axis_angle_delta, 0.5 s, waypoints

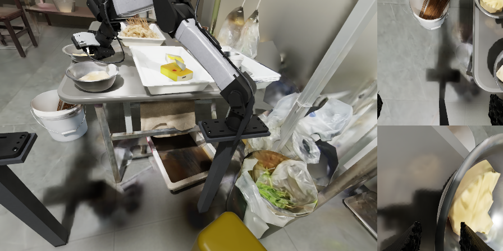R 480 127 41, 35 51 -79, 69 42 58, 37. L 271 358 312, 45 0 -90, 2 -100 1, 94. Camera -334 -31 342, 71 -28 -64, -26 -96 13

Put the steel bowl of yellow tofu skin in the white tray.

right position: -0.1 -0.1 0.1; rotation: -0.91 0.41 0.00 0.5; gripper: 2.5
left position: 0.0 0.0 0.0; gripper: 9.4
